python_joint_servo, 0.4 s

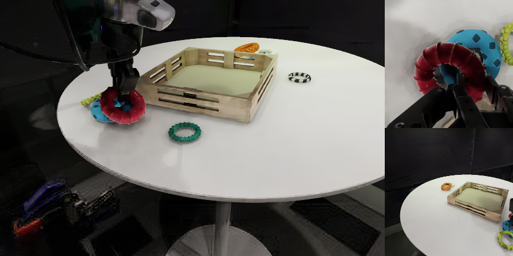R joints 8 -4 11 -151 30 146 6, 391 177 55, -7 30 -95, 21 94 28, 29. Camera 171 -331 291, 54 65 -54, 76 -65 -4
arm.servo_j([0.144, -0.062, 0.183, -2.638, 0.524, 2.548, 0.109])
arm.gripper.move(0.029)

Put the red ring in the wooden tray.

arm.servo_j([0.110, -0.120, 0.240, -2.472, 0.167, 2.365, 0.456])
arm.gripper.move(0.000)
